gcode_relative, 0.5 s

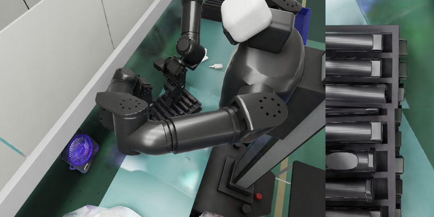R 295 -13 146, 0 0 -100, -47 -88 0, 25. L 374 144 169, 0 0 -100, -46 -89 0, 29. Camera 94 573 1024, 23 -51 -83, -92 -39 -1

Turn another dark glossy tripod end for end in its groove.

T1 G91 G1 X0.7 Y-0.2 Z21.6 A0.3 B-0.4 C0.0 S12.5
T2 G91 G1 X-4.9 Y-5.4 Z-0.3 A0.0 B0.0 C0.0 S28.3
